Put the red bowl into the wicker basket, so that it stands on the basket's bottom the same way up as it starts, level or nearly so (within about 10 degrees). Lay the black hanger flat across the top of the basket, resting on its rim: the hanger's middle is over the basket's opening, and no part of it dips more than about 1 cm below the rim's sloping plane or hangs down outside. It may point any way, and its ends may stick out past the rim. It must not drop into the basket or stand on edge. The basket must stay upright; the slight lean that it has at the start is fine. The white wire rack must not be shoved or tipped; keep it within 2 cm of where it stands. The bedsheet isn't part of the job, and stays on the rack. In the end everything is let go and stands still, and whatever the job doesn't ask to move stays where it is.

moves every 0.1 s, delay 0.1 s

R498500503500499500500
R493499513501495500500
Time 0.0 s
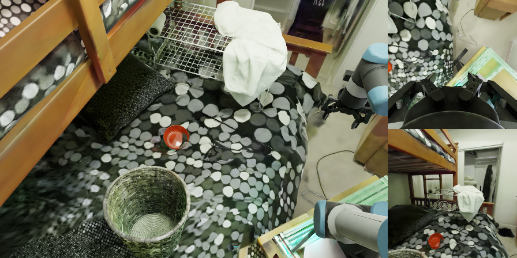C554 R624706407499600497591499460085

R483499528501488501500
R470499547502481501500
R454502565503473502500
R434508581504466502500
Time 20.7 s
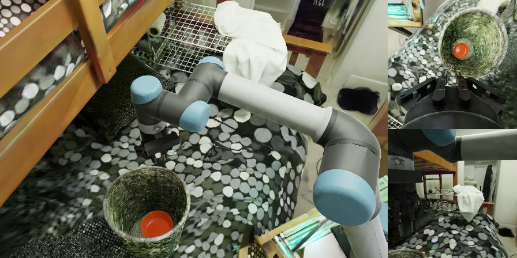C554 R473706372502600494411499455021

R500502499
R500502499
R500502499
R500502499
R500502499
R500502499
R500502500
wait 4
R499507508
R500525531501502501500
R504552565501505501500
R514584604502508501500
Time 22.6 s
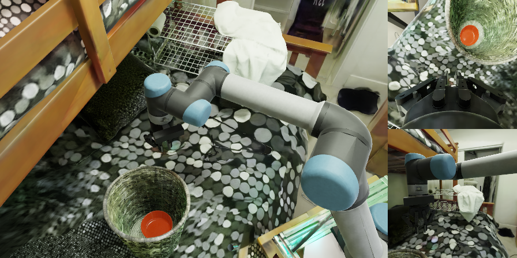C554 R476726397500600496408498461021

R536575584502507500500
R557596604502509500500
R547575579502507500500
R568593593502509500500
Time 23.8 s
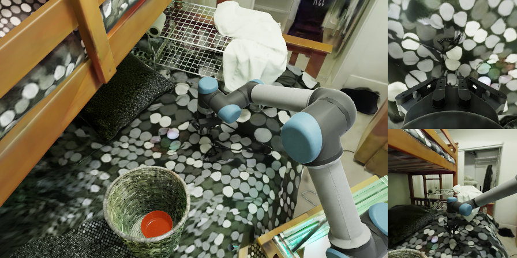C554 R514781452500600500402500479021

R517516510
R509509506
R506505503
R504504502
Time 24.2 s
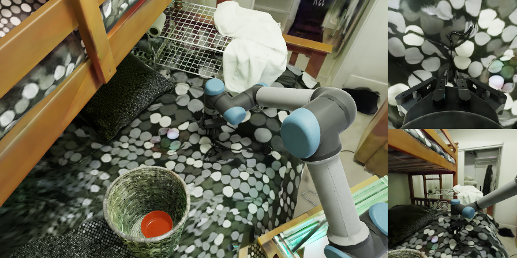C554 R520785455499600501402500481021

R503503501
R501502501
hold
hold
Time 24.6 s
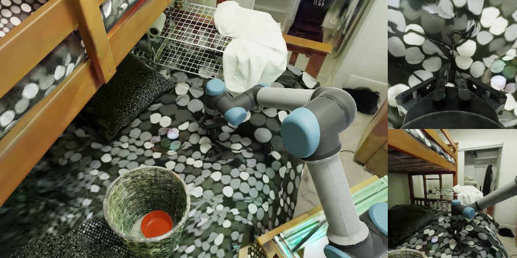C554 R521786455500600501402500482021

hold
hold
R499498500
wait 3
R500500500
hold
R501502500
R501502500
R502503500
R502504499
R503505499
R503506499
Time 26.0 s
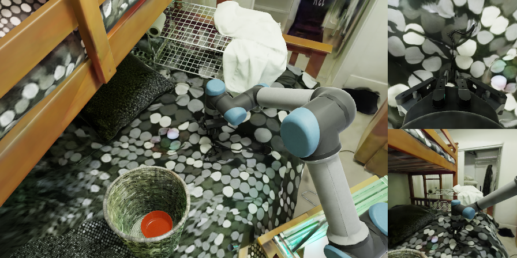C554 R521786455499600501402500481021

R504506499
R504507500
R504507500
R503507500
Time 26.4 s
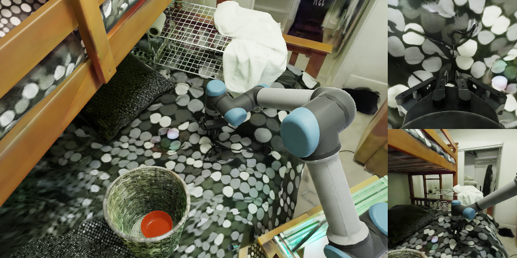C554 R521787455499600501402500481021

R503507499
R502507499
R502507499
R502507499
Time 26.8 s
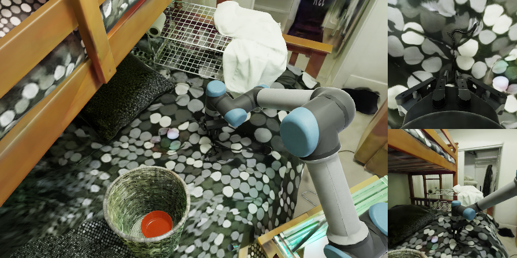C554 R521788455499600501402500481021

R502508499
R502508499
R502508499
R502507499
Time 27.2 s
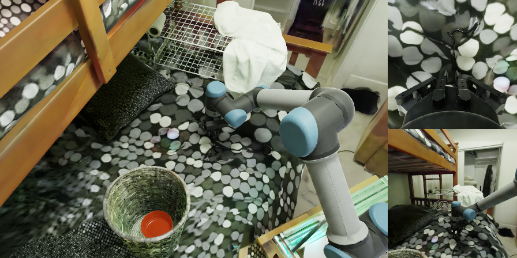C554 R521789455499600501402500481021

R500500500
hold
R500499499
hold
R500500499500500500493
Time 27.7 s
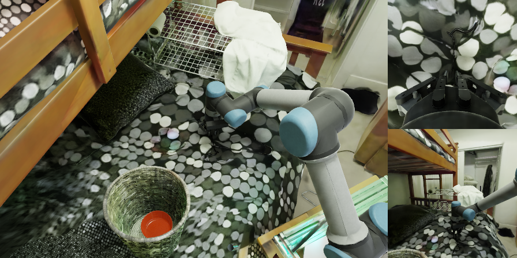C554 R521789455499600501402500481021

R500501500500500500493
R500501500500500500487
R500502500500500500487
R500502500500500500483
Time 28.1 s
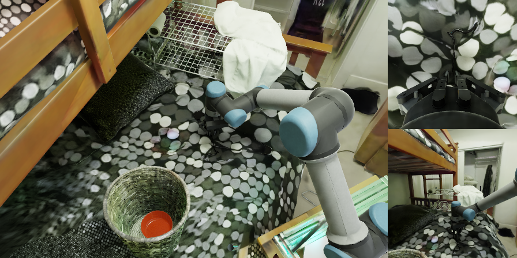C554 R521789455500600501402500481015

R500502500500500500486
R500502500500500500490
R500502500500500500492
R500502500500500500494
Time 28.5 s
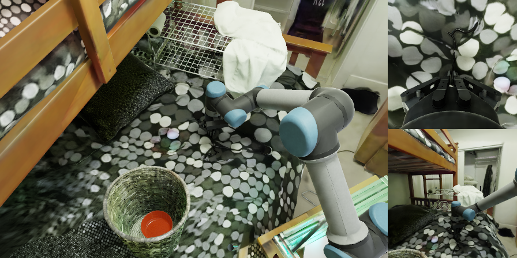C554 R521789455500600501402500481006

R500502500500500500494
R500502499500500500494
R500502499
R501502499
hold
R501502499
R501502499
R498479493500499500494
R495457487500498500494
R488440473500493500494
R481428462499489501494
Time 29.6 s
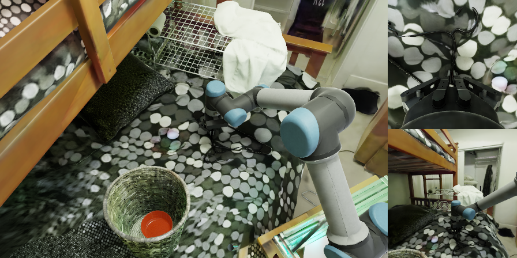C554 R520786454499600501402500481006

R475425451499486501494
R480441459499488501494
R478441455499487501494
R476440452499485501494
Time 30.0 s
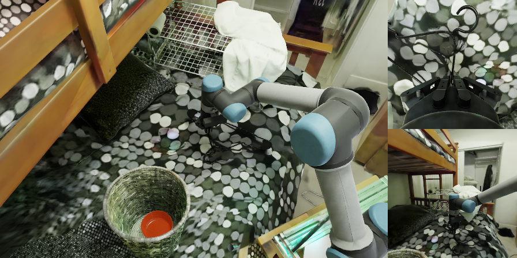C554 R515770445499600500404499472006

R473434447499484501494
R478446457500487501494
R476442455500486501494
R475439452500485501494
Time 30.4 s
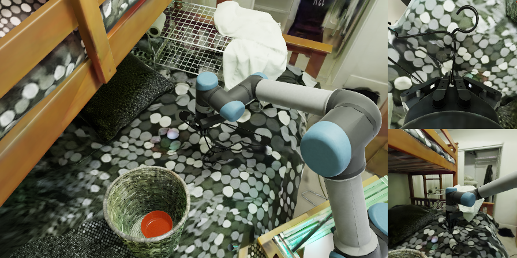C554 R510757434499600499408499460006

R472433447499483502494
R477445457500486501494
R476442454499486502494
R475440452499485502494
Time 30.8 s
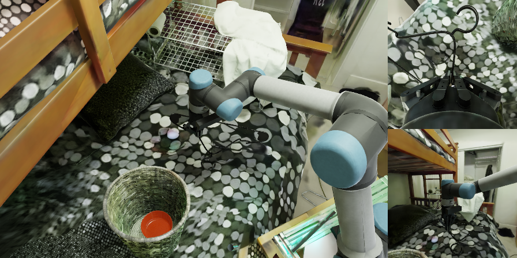C554 R504745423499600498414498449006

R472433447499484502494
R478445457500487501494
R476442454500486501494
R475439452500485501494
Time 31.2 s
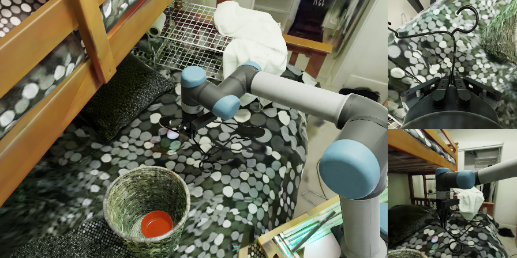C554 R497730410498600497421497438006

R473433446499483502494
R478445457499486502494
R477442454499486502494
R484456466500490501494
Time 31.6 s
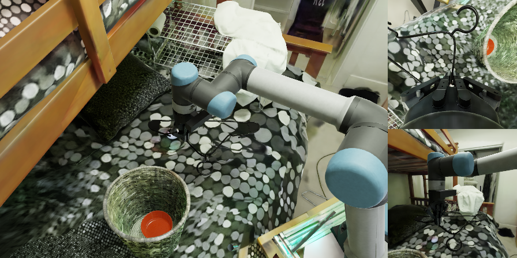C554 R492719400498600496429496430006

R489468476500493501494
R494478485500496501494
R497486492
R499490495
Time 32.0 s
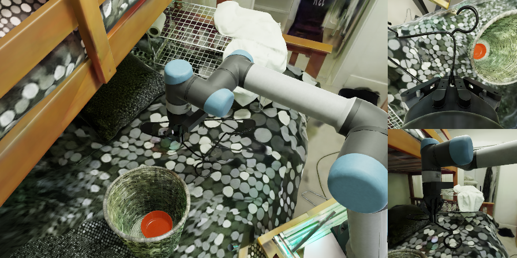C554 R488711394498600496433496425006

R500492497
R500494498
R500496499
R500498500
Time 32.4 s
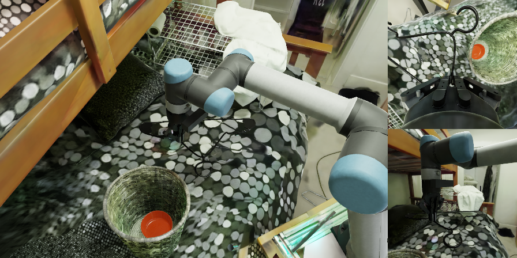C554 R488710393498600496434495425006

hold
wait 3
R490502489500495500494
R464505456499483500494
R432510407498468501494
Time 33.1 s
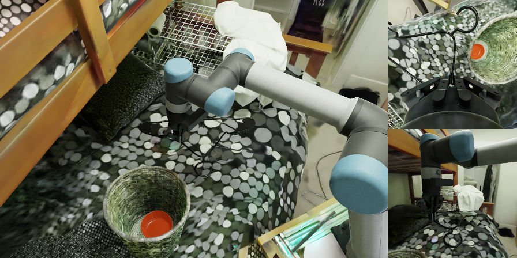C554 R487709392497600496435495424006

R436511413498470501494
R420517371498459501494
R440516398498468501494
R434521366498460501494
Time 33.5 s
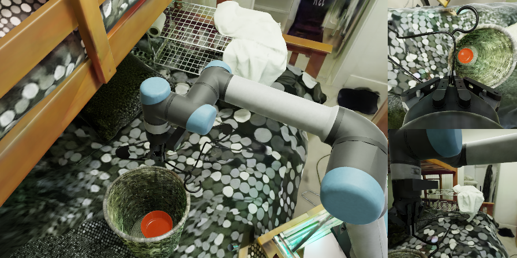C554 R472710371497600494457493410006

R452518395498469500494
R453521378498466500494
R463519391498470500494
R474516417498478500494
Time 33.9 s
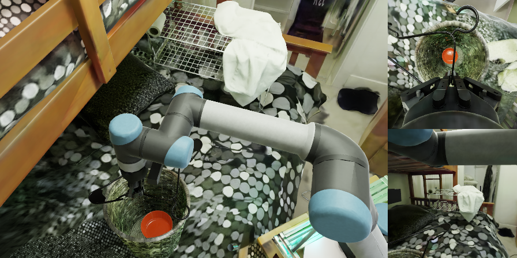C554 R458713343498600492484492402006

R484513445499485500494
R491510469499492500494
R496508485500496499494
R498507493
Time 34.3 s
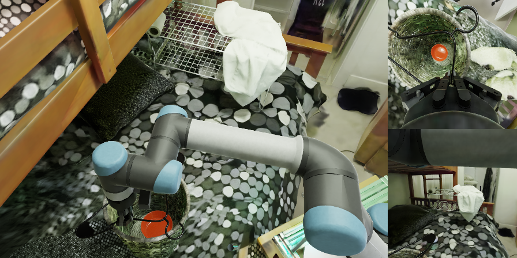C554 R453715327498600491499491400006

R498506497
R499505499
R500504500
R500502501
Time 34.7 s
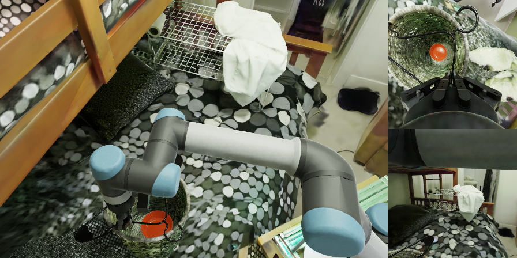C554 R452717326499600491500491400006

hold
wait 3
R500505501
R500510501
R500510501
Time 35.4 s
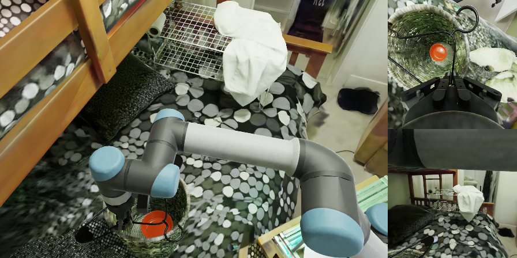C554 R452718326500600491500491400006

R501508501
R501505501500500501516
R501502501500500501516
R501500501500500501516
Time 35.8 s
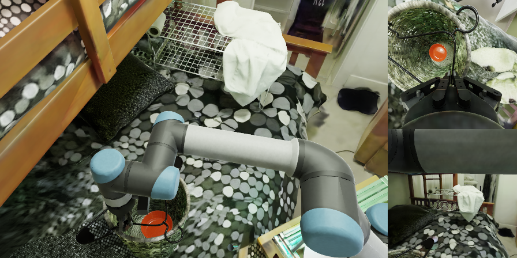C554 R452720326500600491500491400006

R501499501500500500516
R502475504500500500536
R503451507500500500525
R514431513500500500540
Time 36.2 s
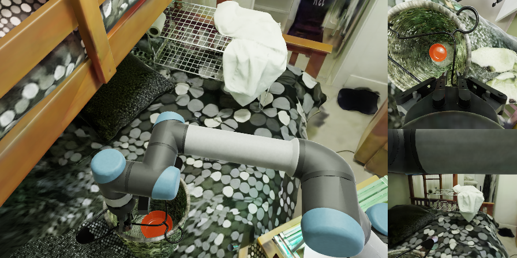C554 R453719326500600491500491400021

R524419518500500501540
R523435516500500501540
R518453512500500501539
R511471507500500501530
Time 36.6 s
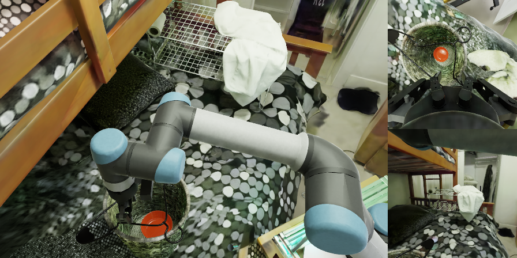C554 R457703330500600491500491400058

R506484503500500500524
R503490501500500500518
R502493501500500500506
R501495500
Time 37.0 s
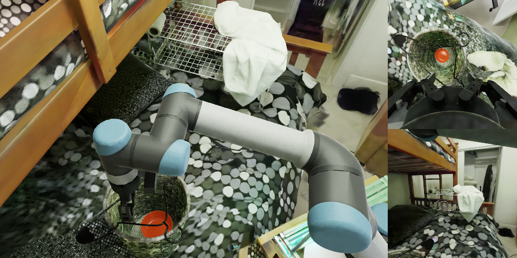C554 R459699331500600491500491400085

R500497500
hold
hold
hold
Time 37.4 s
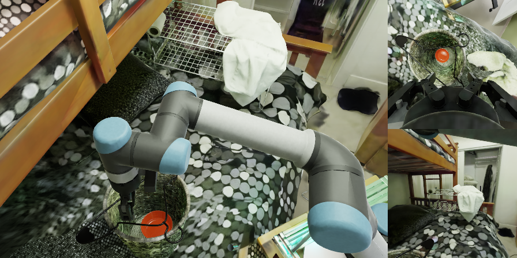C554 R459697331500600491501491400085

hold
hold
hold
hold
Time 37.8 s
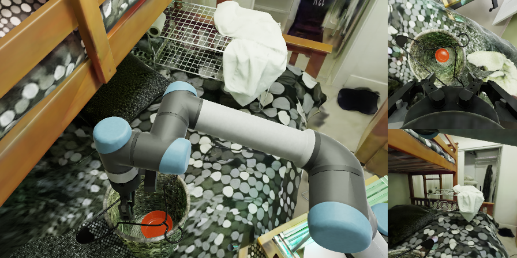C554 R459697331499600491501491400085

hold
hold
hold
hold
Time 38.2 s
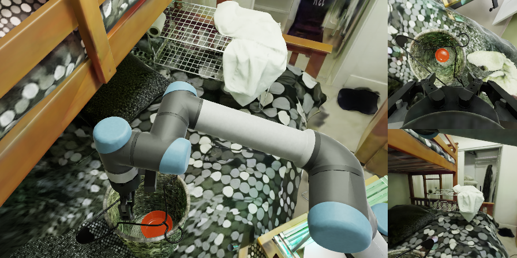C554 R459697331499600491501491400085

hold
hold
hold
hold
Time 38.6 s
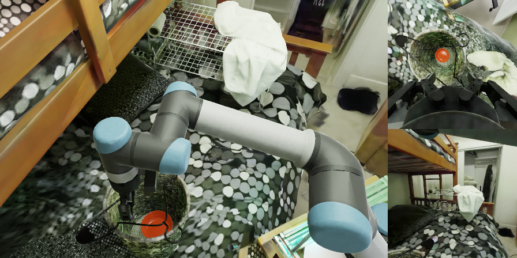C554 R459697331499600491500491400085

done
